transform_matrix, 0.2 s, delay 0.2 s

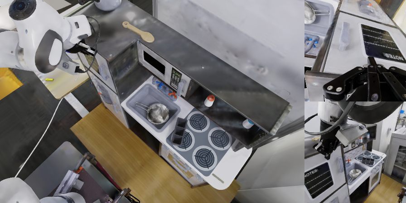R 507 288 337, 38 14 -91, -25 97 4, 0. Camera 272 -244 952, 34 29 -89, 65 -76 0
matrix: -0.890 -0.247 0.383 0.507 -0.208 0.968 0.140 0.288 -0.405 0.045 -0.913 0.337; gripper: 0.000

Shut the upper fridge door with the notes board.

matrix: -0.889 -0.248 0.384 0.507 -0.207 0.968 0.144 0.288 -0.408 0.049 -0.912 0.338
